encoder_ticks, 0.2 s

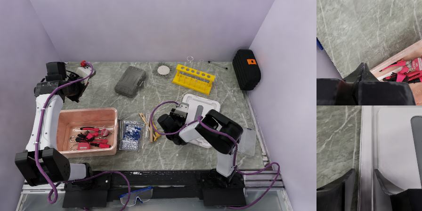R joints 49 109 39 24 60 41, 333 -131 29, 88 -31 -35, -33 -94 1, 30. L joints 8 78 77 -51 15 41, 338 333 237, 63 -17 -76, -53 -81 -25, 0. Camera -166 9 965, 52 -3 -86, -2 -100 2
2602,3286,2490,2321,2734,2516,30,2140,2931,2920,1465,2213,2517,0

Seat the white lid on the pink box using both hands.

2603,3286,2490,2316,2728,2518,30,2245,2940,2948,1354,2340,2641,0
